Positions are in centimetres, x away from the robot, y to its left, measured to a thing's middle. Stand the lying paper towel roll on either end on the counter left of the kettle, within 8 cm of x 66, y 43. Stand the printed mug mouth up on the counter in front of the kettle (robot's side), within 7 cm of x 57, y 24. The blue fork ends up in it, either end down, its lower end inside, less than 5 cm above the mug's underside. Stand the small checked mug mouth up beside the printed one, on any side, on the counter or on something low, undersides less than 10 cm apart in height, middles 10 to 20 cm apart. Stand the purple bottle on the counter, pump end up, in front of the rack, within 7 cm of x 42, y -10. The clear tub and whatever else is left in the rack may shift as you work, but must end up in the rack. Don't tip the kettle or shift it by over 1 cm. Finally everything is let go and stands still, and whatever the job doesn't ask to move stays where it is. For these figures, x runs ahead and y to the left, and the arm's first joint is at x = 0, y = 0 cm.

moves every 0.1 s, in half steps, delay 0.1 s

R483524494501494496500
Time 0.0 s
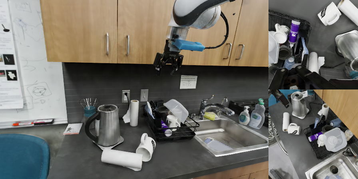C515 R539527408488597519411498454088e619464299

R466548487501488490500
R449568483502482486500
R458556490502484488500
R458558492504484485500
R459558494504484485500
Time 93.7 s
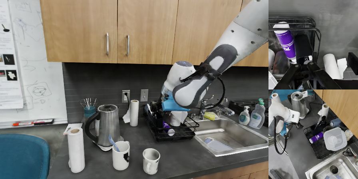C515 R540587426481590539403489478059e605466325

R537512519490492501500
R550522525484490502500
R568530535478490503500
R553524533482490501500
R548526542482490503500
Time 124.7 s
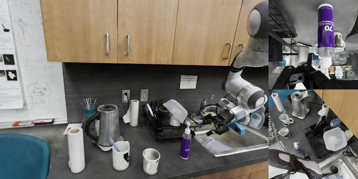C515 R596599407419558495507500400074e607472342

R493494497
R496494501
R498494500
hold
hold
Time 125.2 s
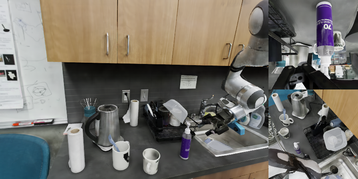C515 R595599406419558494507499400074e608471341

hold
hold
hold
hold
hold
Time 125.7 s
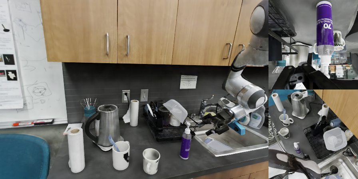C515 R595598406418558494506499400074e608471341

hold
hold
hold
hold
hold
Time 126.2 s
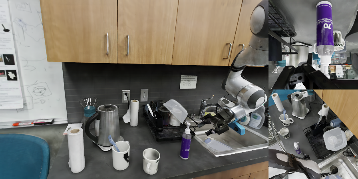C515 R595598406418558494506499400074e608471341

hold
hold
hold
hold
hold
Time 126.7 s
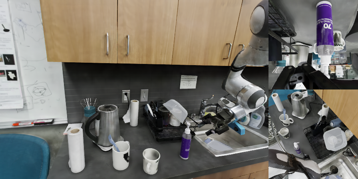C515 R595598406418558494506499400074e608471341

done
